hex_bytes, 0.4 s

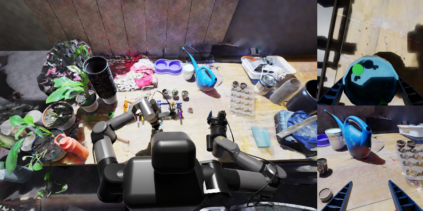R 392 983 523, 19 31 93, 98 -3 -19, 59. L -5 1090 479, 25 97 8, 31 -1 -95, 78. Camera 1154, 1 86 51, 100 -1 0

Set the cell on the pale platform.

8008008008008008006B57BB6966688407CA66DA26
